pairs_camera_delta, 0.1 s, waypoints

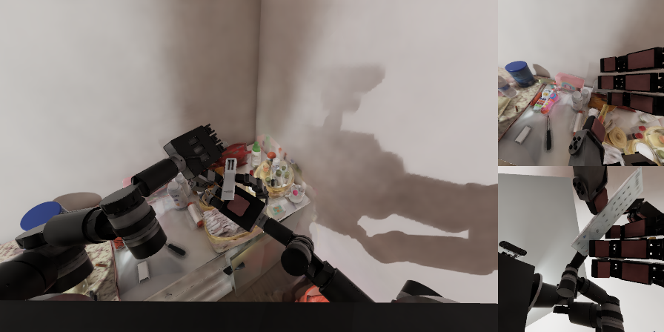R -68 41 627, -12 -99 4, -98 12 -16, 14, tips -23 91 164, -23 132 160, -38 118 105, -36 139 83. L -182 10 676, 35 54 77, 26 73 -63, 38, tips -23 -98 158, -20 -148 162, -39 -156 128, -37 -174 102. Base. Camera 862, 1 -68 -73

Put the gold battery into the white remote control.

R: position x=+0 y=+0 z=+0 rotation rx=-0.1 ry=+0.4 rz=-0.3 grip=-2 thumb thumb_x=+1 thumb_y=+1 thumb_z=-1 index index_x=-2 index_y=+1 index_z=+1 middle middle_x=-1 middle_y=+0 middle_z=+0 ring ring_x=+0 ring_y=-1 ring_z=-1 | L: position x=+69 y=-38 z=-60 rotation rx=+3.3 ry=+5.6 rz=+11.2 grip=-1 thumb thumb_x=+0 thumb_y=+0 thumb_z=+0 index index_x=+0 index_y=+0 index_z=+0 middle middle_x=+0 middle_y=-1 middle_z=+0 ring ring_x=+0 ring_y=+0 ring_z=+0
